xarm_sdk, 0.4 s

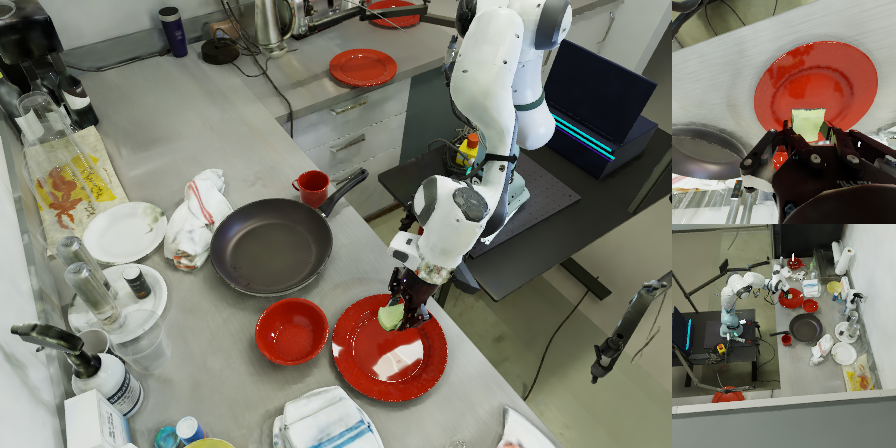R 541 260 84, 33 -5 -94, 23 97 3, 46. Camera 914 625 985, -34 -56 -76, -85 52 0
arm.set_servo_cartesian([540.7, 259.6, 84.1, 178.4, 19.7, 166.4])
arm.set_gripper_position(460)

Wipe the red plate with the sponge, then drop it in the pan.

arm.set_servo_cartesian([563.2, 281.4, 39.9, 180.0, 19.7, 171.0])
arm.set_gripper_position(67)
